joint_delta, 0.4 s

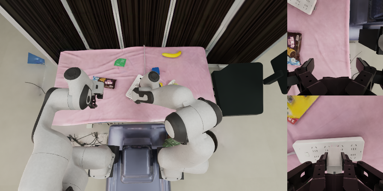R joints -6 16 30 -139 9 168 90, 502 -11 114, 18 25 -95, -85 53 -2, 26. L joints 1 -40 1 -153 -1 113 44, 334 252 315, 0 -1 -100, -100 -3 0, 85. Camera 48 -40 1188, 34 0 -94, 3 -100 1

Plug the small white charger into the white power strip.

R493632517613500525433474
